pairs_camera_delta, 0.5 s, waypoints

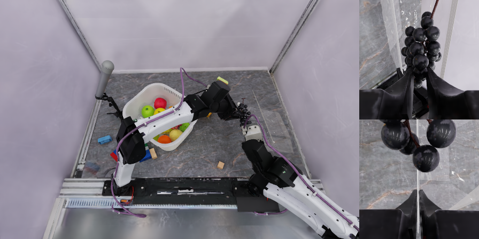R 330 112 764, 17 -45 88, 91 -26 -32, 2. L 252 -23 723, 78 0 62, 55 -46 -69, 15. Camera 853, -3 -50 -87

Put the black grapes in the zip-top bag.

R: rotation rx=+0.0 ry=+0.1 rz=+0.0 grip=-2 | L: position x=+44 y=+10 z=+29 rotation rx=-0.2 ry=-0.2 rz=-0.1 grip=-15
